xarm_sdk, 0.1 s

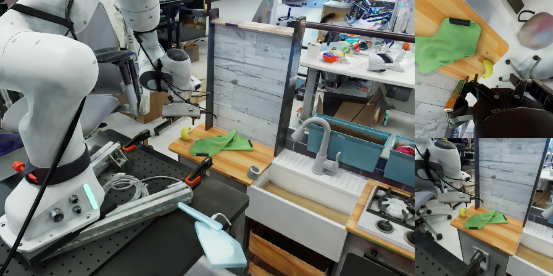R 586 208 78, 23 22 -95, -64 77 2, 85. Camera -227 -594 722, 66 54 -53, 63 -77 0
arm.set_servo_cartesian([585.6, 207.5, 78.1, 178.8, 18.7, -140.4])
arm.set_gripper_position(850)

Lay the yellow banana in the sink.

arm.set_servo_cartesian([595.4, 210.8, 80.9, 180.0, 19.8, -139.5])
